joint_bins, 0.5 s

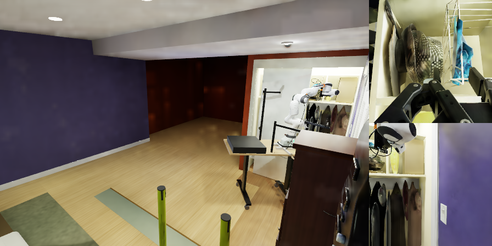R joints 31 -11 -19 -101 85 103 3, 330 -500 787, 100 -2 -4, 3 -2 100, 44. Camera -2634 1396 1067, 96 5 -26, 5 -100 0

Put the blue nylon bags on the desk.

127 128 129 128 128 127 127 126
